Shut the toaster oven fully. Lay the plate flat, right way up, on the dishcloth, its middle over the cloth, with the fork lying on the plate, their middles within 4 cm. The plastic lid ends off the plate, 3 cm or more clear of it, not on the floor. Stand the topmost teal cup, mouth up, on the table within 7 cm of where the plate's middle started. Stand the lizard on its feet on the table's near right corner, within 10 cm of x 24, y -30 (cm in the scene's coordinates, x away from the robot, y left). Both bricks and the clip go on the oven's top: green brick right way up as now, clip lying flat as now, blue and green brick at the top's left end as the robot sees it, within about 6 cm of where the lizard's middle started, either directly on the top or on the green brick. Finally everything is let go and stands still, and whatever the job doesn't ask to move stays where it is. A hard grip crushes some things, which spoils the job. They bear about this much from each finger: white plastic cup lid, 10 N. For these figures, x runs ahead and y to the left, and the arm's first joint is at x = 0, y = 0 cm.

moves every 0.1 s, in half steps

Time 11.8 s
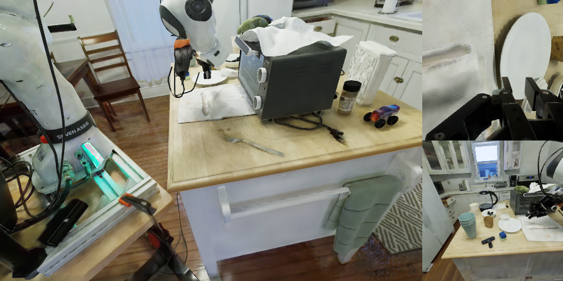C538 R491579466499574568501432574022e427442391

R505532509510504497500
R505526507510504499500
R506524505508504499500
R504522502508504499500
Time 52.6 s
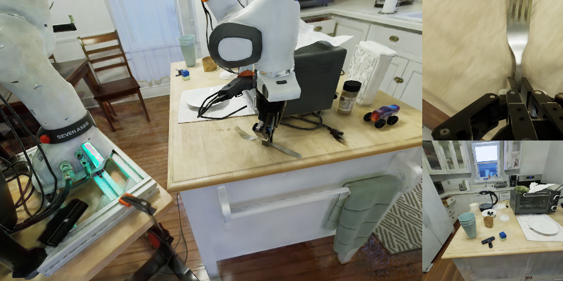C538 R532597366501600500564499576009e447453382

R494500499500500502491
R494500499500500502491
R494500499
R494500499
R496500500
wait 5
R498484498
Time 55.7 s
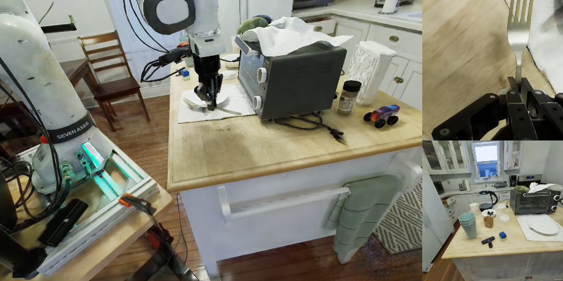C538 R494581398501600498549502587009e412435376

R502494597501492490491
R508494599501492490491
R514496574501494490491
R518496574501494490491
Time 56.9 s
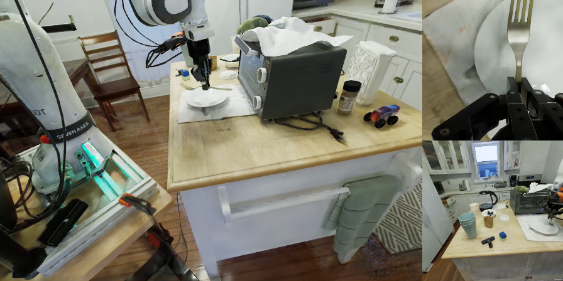C538 R489580432506600498538500592009e414436385

R521536548498494496491
R524542541498496496491
R526542537501496494491
R526538537501496494491
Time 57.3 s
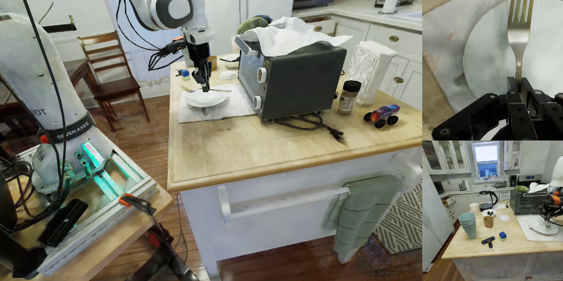C538 R489584436506600496536501593009e417438390

R525532535501498494491
R523528531503498494491
R523528529503500494491
R524528525503500494491
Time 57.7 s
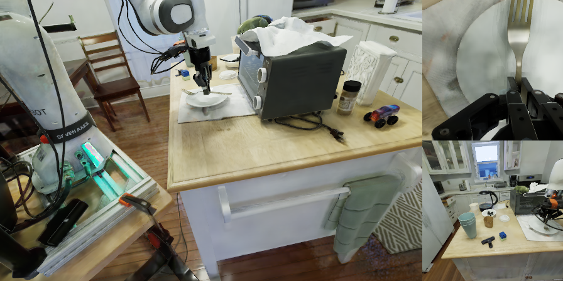C538 R489587437506600496535502594009e419439392

R522528522503500494491
R522522522503500494491
R522516520503500494491
R522512520503500494491
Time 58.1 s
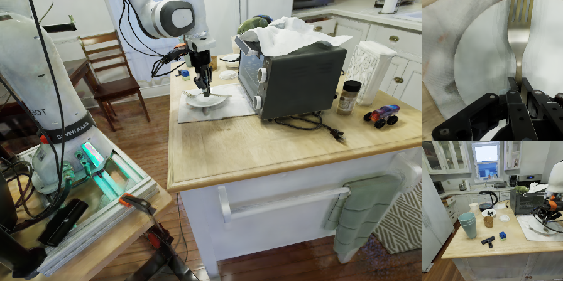C538 R489589437506600496535502594009e421440394

R522508520505500494491
R522508520505500494491
R522508520505500494491
R516508518
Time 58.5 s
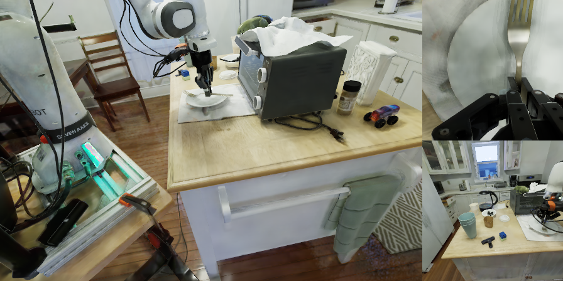C538 R491590439508600497534500594009e421441395

R511508511
R508504505
R504500500
hold
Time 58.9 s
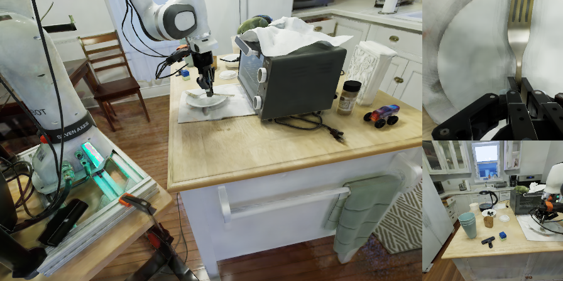C538 R492591440509600498534499594009e423442396

R500496498
R498496498
R498498498
R496498498
R496498498
R496498498
R496498498
R498498498
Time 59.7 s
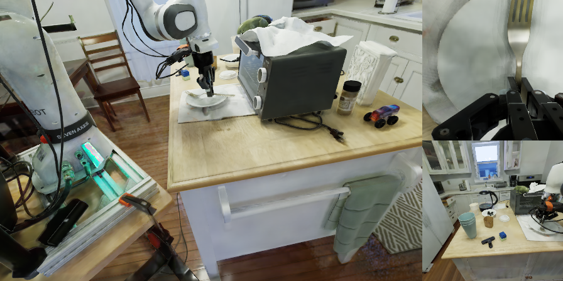C538 R492591440509600498535499594009e423442396

R498498498500500500518
R498498498500500500518
R496498498500500500517
R496498498500500500508
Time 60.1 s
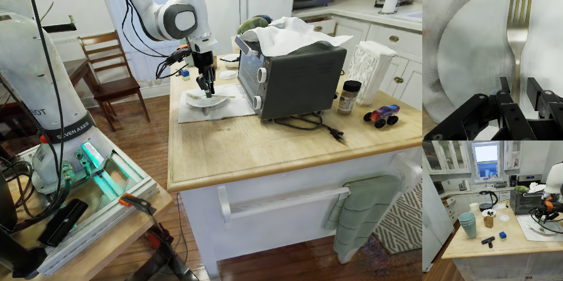C538 R492591440509600498534499594027e423442396

R496498498
hold
hold
hold
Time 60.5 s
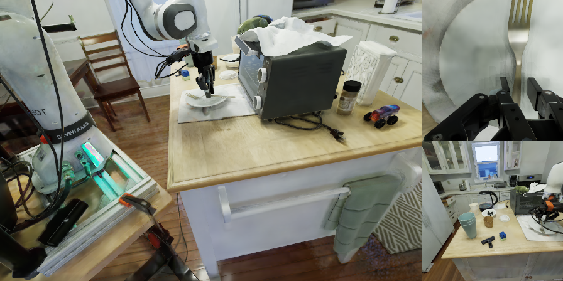C538 R492590440509600498534499594027e422441395

hold
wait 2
R504452504500498500500
R505406507500496502500
R514366518498484502507
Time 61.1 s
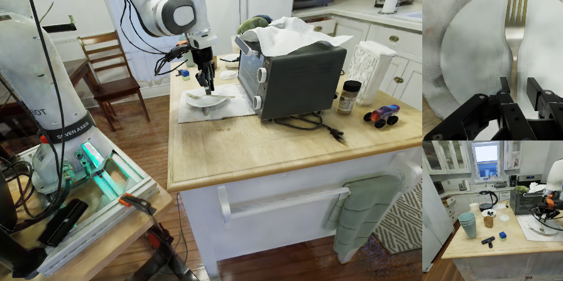C538 R493585440509600498534499594027e419440393

R523342529498470504507
R528336539497460506512
R530340543497456508506
R529350549497454510511
